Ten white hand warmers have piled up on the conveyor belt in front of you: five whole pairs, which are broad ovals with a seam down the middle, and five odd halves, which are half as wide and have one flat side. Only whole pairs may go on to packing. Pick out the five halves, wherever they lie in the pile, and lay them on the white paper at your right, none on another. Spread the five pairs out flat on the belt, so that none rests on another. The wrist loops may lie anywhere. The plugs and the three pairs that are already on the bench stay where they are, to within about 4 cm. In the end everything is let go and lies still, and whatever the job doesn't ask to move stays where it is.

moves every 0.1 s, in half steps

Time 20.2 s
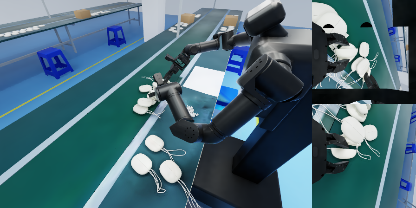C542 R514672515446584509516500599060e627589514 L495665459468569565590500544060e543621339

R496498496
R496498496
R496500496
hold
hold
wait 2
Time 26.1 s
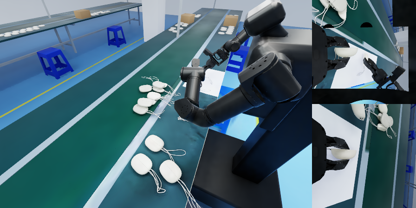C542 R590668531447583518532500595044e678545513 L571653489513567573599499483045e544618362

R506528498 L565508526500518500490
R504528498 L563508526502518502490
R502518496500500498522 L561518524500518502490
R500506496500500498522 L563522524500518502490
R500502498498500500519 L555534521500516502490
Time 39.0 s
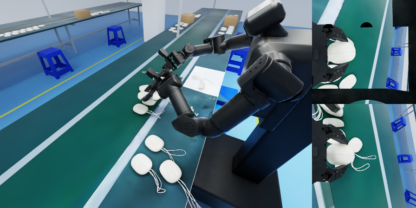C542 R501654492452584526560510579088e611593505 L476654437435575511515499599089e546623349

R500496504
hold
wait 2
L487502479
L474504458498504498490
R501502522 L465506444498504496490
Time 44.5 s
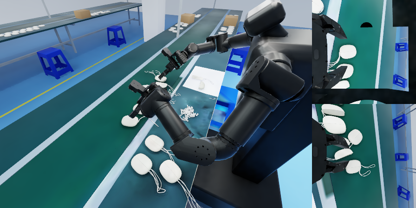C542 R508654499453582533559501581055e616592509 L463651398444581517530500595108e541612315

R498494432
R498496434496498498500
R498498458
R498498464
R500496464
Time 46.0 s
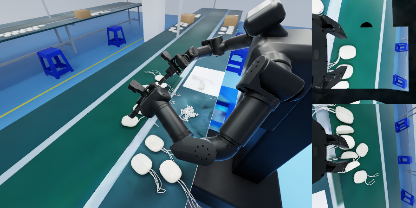C542 R508652476454584530558503581055e608595503 L463651397444581517529500596108e540611314

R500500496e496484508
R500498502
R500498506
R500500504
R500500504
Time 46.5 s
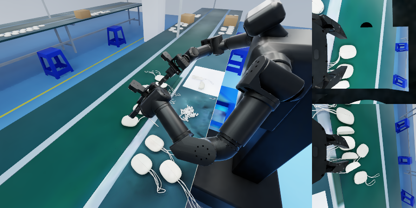C542 R508652476454584530558503582055e607593503 L463651398444581517529500596108e540611314

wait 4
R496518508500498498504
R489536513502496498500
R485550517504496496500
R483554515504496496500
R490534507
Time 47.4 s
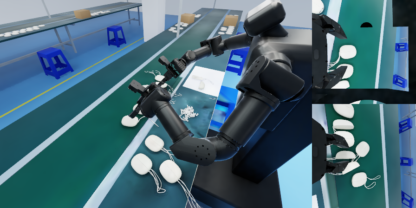C542 R504661480455584530556500583058e606594502 L463651398444581517529500596108e540611314

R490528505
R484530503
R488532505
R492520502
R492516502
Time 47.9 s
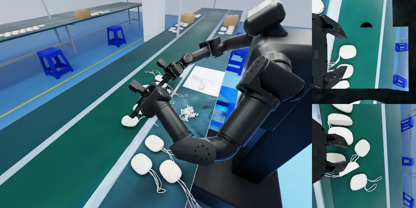C542 R501667482455584530556500583058e604595500 L463651398444581517529500596108e540611314

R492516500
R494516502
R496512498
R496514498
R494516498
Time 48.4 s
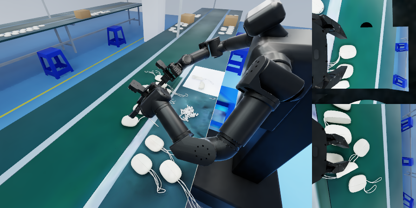C542 R499669483454584531556500583058e603596499 L463651398444581517529500596108e540611314

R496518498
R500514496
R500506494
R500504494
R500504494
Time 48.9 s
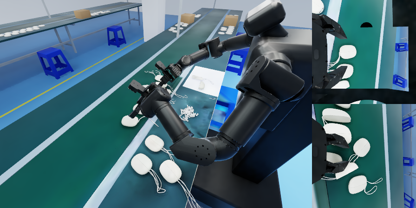C542 R499671484455584530556500583058e602596498 L463651398444581517529500596108e540611314

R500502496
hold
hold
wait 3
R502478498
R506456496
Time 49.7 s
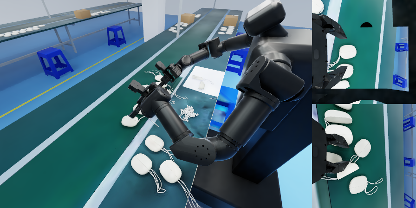C542 R500670482455584530555499584058e603596499 L463651398444581517529500596108e540611314

R520450495500502502500
R534454496500506502500
R551476487498508500500
R559492483500510500500
R539500490500506500500
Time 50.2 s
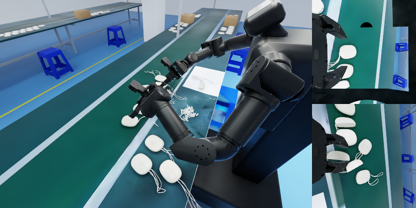C542 R510663479457584532559500580058e608596502 L463651398444581517529500596108e540610314

R529516492498504500500
R528522496500506502500
R530524494
R516526497
R504524506e496496500
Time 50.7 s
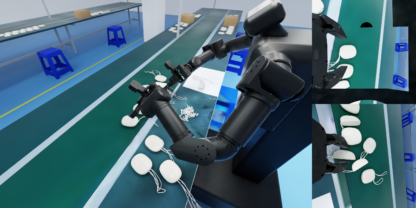C542 R515668477457584533561501579058e612599502 L463651398444581517529500596108e540610314

R500520506e492494500
R498512506
R496508506
R494508504
R494508506
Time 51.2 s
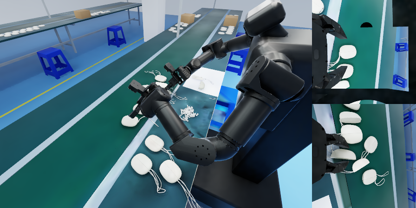C542 R515672477457584533561500579058e611599502 L463651398444581517529500596108e540610314

R494510508
R494508506
R496504504
R498500502
hold
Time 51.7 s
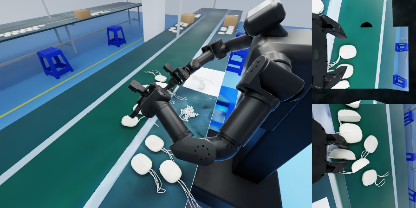C542 R514673478457584533562500579058e611599501 L463651398444581517529500596108e540610314

hold
R500498500500502500460
R500498500500502500460
R500498500500500500460
R500500502500500500460
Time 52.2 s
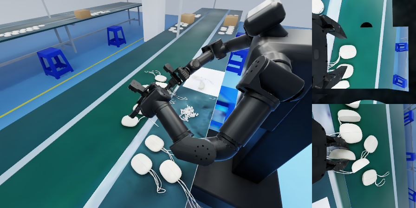C542 R514673478457584533562500579046e611599501 L463651398444581517529500596108e540610314

R500500502500500500460
R500498500500500500460
R500486500
R500474500
R500454502
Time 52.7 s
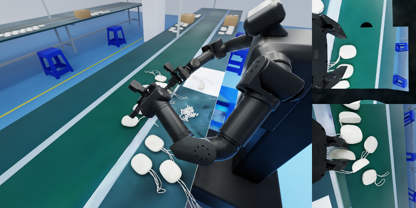C542 R514670477458584533562500579046e610598502 L463651398444581517529500596108e540610314

R502440502
R502436500
R502438500
R500462502
R498486504e496486506
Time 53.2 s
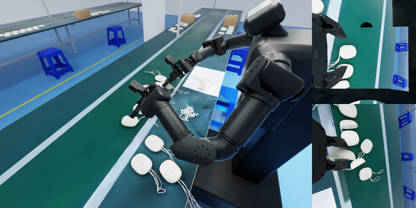C542 R515658477457584533562500579046e611594505 L463651398444581517529500596108e540610314

R500498504e496490504
R500498504
hold
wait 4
R515498515
R530498528
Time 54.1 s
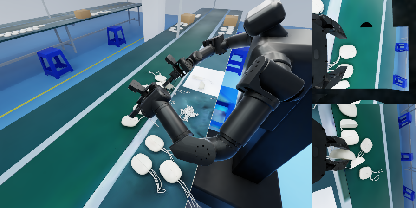C542 R517658479457584533562500579046e613593507 L463651398444581517529500596108e540610314

R546500541
R552504543
R553504545
R553502545
R553500545
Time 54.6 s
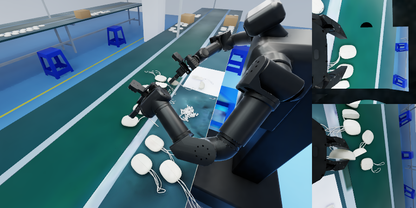C542 R529658490457584533562501579046e627588514 L463651398444581517529500596108e540610314

R553502547e557466525
R555502547e557464523
R555500547
R553500547 Le492490496
R553504545 Le492490496
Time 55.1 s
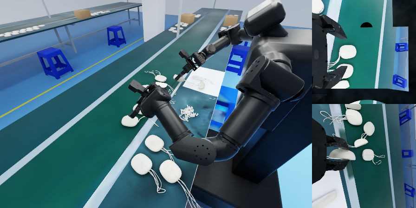C542 R542658502457584533562501579046e642580519 L463651398444581517529500596108e540610313

R555504545
R555502545
R557502547
R555502547
R555504547
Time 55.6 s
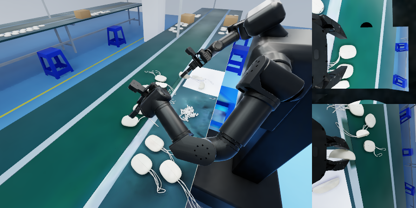C542 R555658513456584533562501579046e656570520 L463651398444581517529500596108e540609313

R555504547
R557504547
R557502547
R557502545
R557502545 Le492490496
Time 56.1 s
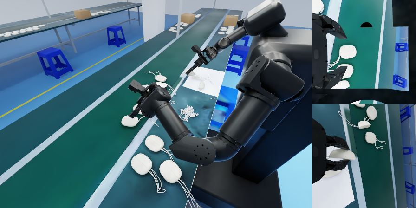C542 R568657525456584533561501579046e669560517 L463651398444581517529500596108e540609313

R557504547 Le492490496
R557504547
R557504549
R559504547
R559504549 L513502517502500500460
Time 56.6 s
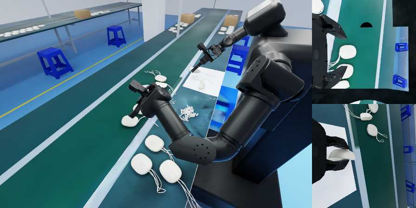C542 R581658536456584533561501579046e678552513 L463651398444581517529500596106e539609312

R559506549 L528504532504500502460
R557510549 L544508545506502504460
R557516547 L549512547506502504472
R553526545 L549510547506502502488
R552534541 L549510547506502502495
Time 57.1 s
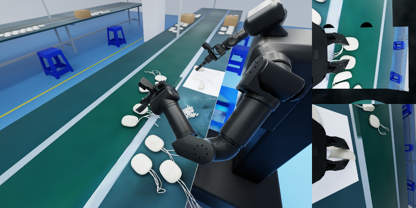C542 R594661547456584533561501579046e682547510 L473651409441578522530496595061e543615316

R544546533 L547510547506502504500
R537552526 L551512549506502504500
R521546511 L549510549506502502500
R512536503 L549510549506502502500
R504528500 L547510547506502504500
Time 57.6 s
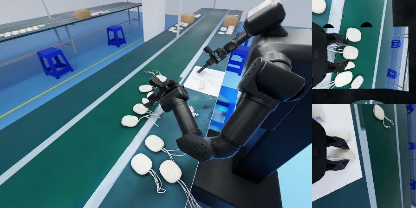C542 R600670552457584534562500578046e681550511 L484653421437573526531492595060e549621321

R502526498 L551512547506504502500
R502518498 L532508530
R502508498498500498520 L527506526502502502500
R500504498500500498520 L527504526
R498502498500500500517 L534508530504502500500
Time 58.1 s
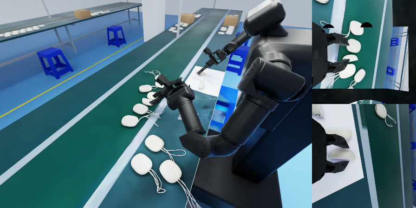C542 R600673552458584534562500578059e680551512 L492654430436571530533490594060e552625326

R498502498500500500508 L519506517
L517506513
L515504515502500502500
L515504515e519512511
L515506511e519512511
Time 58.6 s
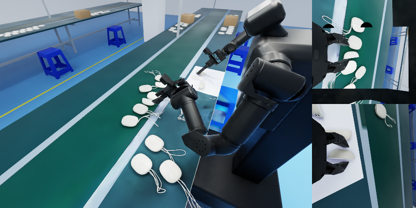C542 R600673552458584534562500578063e680552512 L496655433436570531533489594060e555627329

L511504511
L510502509502500502500
L510502509
L512504507
L506502504
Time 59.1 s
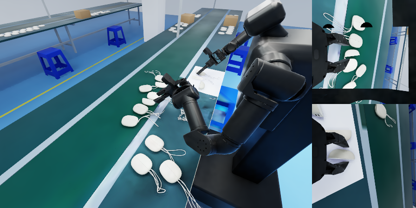C542 R600673552458584534562500578063e680551512 L498655435435569532534489593060e557628330

hold
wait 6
R504480496
R508460492
R508446496
R500444494
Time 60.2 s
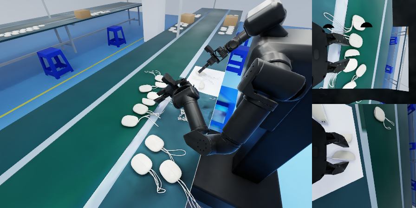C542 R601666549458585533562500579063e683547510 L498655436435569532534488593060e557628330

R483444483500496502500
R469444474500492502500
R456454469502492502500
R448464467502494500500
R440476462500492500500
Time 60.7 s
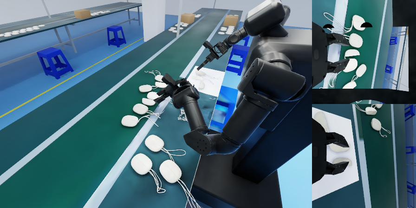C542 R593656542457585531558499582063e684544509 L498655436435569532534488593060e557628330

R432482460500488502500
R434488462500488502500
R436492462500488502500
R434494462500490502500
R434494462500492502500
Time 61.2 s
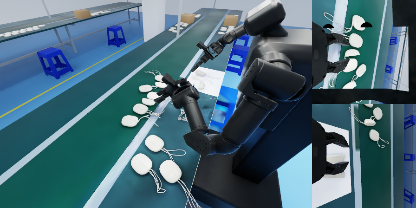C542 R577655532454585527550500587063e677551513 L498655436435569532534488593060e557628330

R434494462500490502500
R436496462500490502500
R436496464500490502500
R434494464500490502500
R434494464500492502500
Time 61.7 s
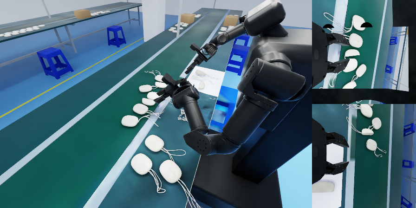C542 R561654522452585523542500591063e667560518 L498655436435569532534488593060e557628330

R434494464500492502500
R434494464500490502500
R434494464500492502500
R436494464500492502500
R436496462500490502500
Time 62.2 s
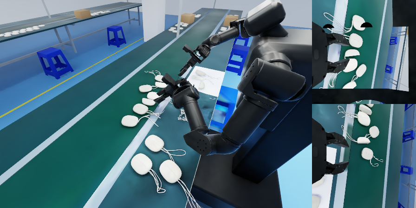C542 R546654512450584519535500594063e654569520 L498655436435569532534488593060e557628330

R436494464500492502500
R434494464500492502500
R434494464500490502500
R436494464500490500500
R461494480
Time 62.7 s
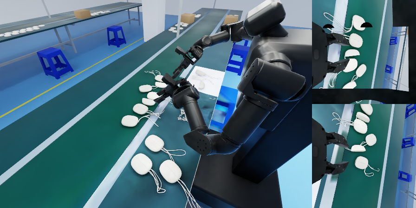C542 R531654503448584514527500596063e640576520 L498655436435569532534488593060e557628330

R465494484500496502500
R465498484
R461496480500496502500
R475496487
R480498491500496500500
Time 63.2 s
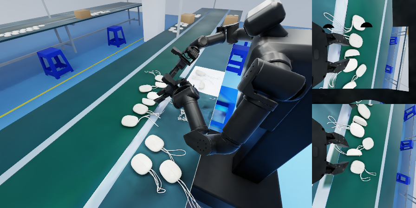C542 R524653499447584513524500597063e633578519 L498655436435569532534488593060e557628330

R482500491
R482498493
R484498493
R486498495500498500500
R486498493
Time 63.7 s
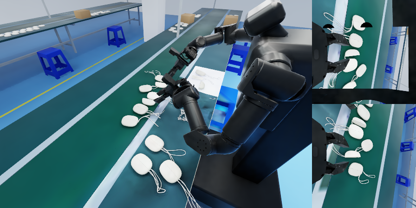C542 R520653496447584512522500597063e630579518 L498655436435569532534488593060e557628330

R486498495502498500500
R488498495
R494498500
hold
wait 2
R488518503 L488516507500496500500
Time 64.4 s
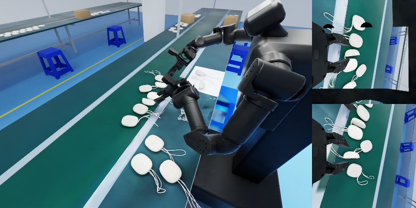C542 R518653496447584512521500598063e627580517 L497656436435569531533489594060e557628331

R478536505 L477532515500492500500
R472550502 L473542522498492500500
R470554502498502500500 L469542524498492500500
R482534501 L479524515
R486530501 L481520511
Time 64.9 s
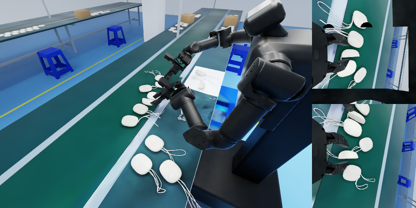C542 R511663497447584512522500597063e622584514 L491665440433569526527490596060e558629337

R482532503 L475520513
R484534501 L477522511
R490522499 L486514507
R490518499 L488510507
R490516499 L488508507
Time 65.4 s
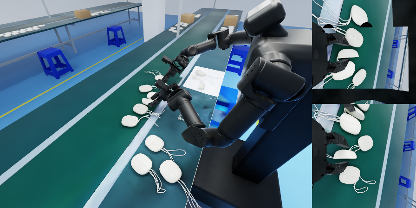C542 R508669498447584512522500597063e618586512 L487669441433570526527490596060e557629340

R492516500 L488508507
R494514500 L492506506
R494514500 L492506506
R494514500 L490506507
R494514500 L490506507
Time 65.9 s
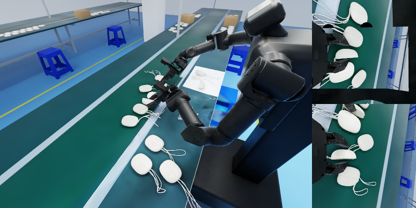C542 R506672499447584512522500597063e616588511 L484672442433570526527490596060e556629341

R496510500 L494502506
R498506498 L496500504
L498498504e490494499
L500496504e490496497
hold
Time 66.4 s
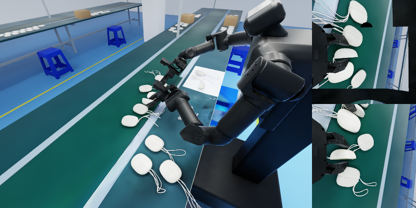C542 R505673499447584512522500597063e616588511 L484672443433569527527490596060e555628341

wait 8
R500502500 L500502502
R500506500 L500502504
R500504500500500500460 L500500504500500500460
R500502500500500500460 L502498504500500500460
R500500500500500500460 L502500502500500500460
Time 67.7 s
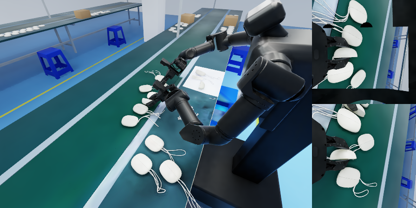C542 R505674498447584512522500597045e616588510 L484672443433569526527490596044e555628342

R500500500500500500460 L500500502500500500460
R500500500500500500460 L500500502500500500460
R500500500500500500460 L502500502500500500460
R500486500 L502488500
R500474500 L502474500
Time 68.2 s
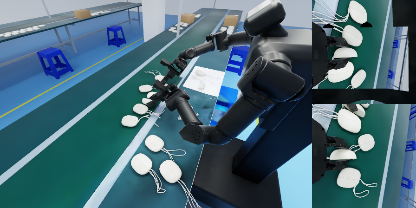C542 R506673497447584512522500598045e616588511 L484671443433570526527490596044e554628342

R502452500 L502454500
R504436504 L498438496
R502434504 L498434496
R502438504 L498436496
R500460504 L496462498
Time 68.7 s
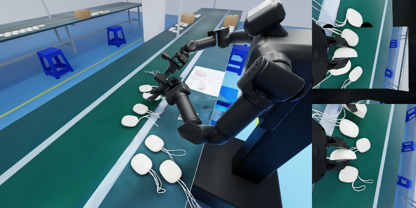C542 R507660497447584512522500598045e617583513 L486658443433570526527490596044e552627342

R498482506 L494484498
R502496504 L496498496
R502498504 L496498498
R502498504 L496498498
R502498504 L496498498
R500498504
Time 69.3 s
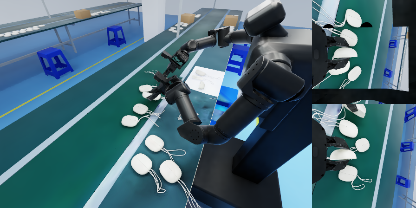C542 R507659497447584512522500598045e618583514 L485657443433569526527490596044e552627341

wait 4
L527494510500510502490
L557488519500522502490
L565492524500522500490
R521500515 L563494524498522500490
R542500528 L569492524498524500490
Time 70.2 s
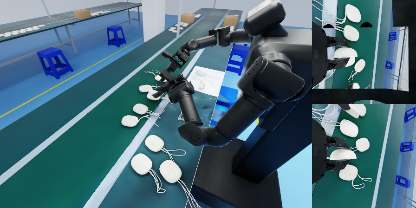C542 R509658499447584512522500598045e620582515 L497654447437569537542491590044e552627338

R552502537500502498490 L571490524500524502490
R556502535 L573492526500526502490
R560502538500502500490 L577498526500526502490e514508497
R562504540 L573496524500524500490e514508499
R562504540 L575500524500524500490
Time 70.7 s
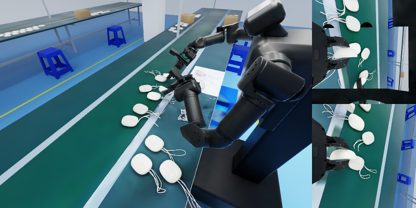C542 R524658509447584513523500597045e635577519 L515652453446568549561492579044e553627337

R562502540500502500490 L573498526500526502490
R562502542 L573502524498526502490
R562504540500502498490 L571500526498524502490
R562504540 L573500526500524500490
R562504538500502498490 L575500526500526500490
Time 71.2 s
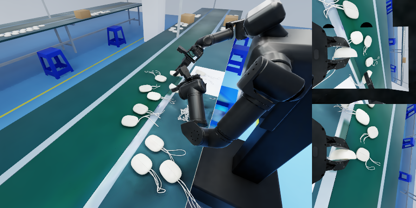C542 R538658520447584513525500597045e650571521 L532652459457568560577493563044e553627338

R564504540 L573502526500524502490
R564504540500502500490 L573502526500524502490e507504516
R562504542 L575502526500526502490
R564506540500502498490 L573500526500524502490
R564504540 L573502526500524502490
